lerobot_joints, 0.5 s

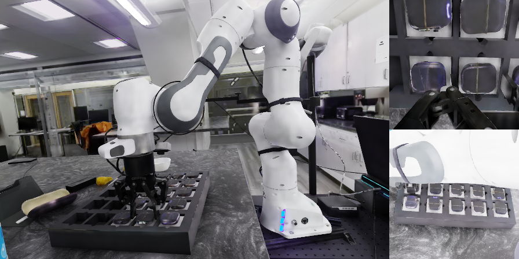R joints 23 -5 7 -143 1 137 -59, 402 228 68, 0 0 -100, -100 6 0, 56. Camera 197 733 349, 11 -99 -13, -99 -10 -8
{"j1.pos": 22.9, "j2.pos": -5.5, "j3.pos": 6.8, "j4.pos": -142.6, "j5.pos": 1.3, "j6.pos": 136.9, "j7.pos": -58.8, "grip.pos": 62}

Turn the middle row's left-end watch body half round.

{"j1.pos": 22.8, "j2.pos": -5.2, "j3.pos": 6.7, "j4.pos": -142.1, "j5.pos": 1.4, "j6.pos": 136.5, "j7.pos": -58.9, "grip.pos": 62}
